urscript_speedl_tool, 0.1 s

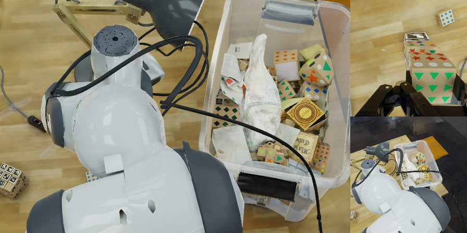R -116 1055 574, -6 99 9, -98 -7 17, 57. Camera 1237, 0 87 49, 100 0 0

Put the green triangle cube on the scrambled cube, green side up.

speedl(in_tool([-0.005, 0.004, 0.047, 0.00, -0.05, 0.05]), a=5)
rq_move(206)
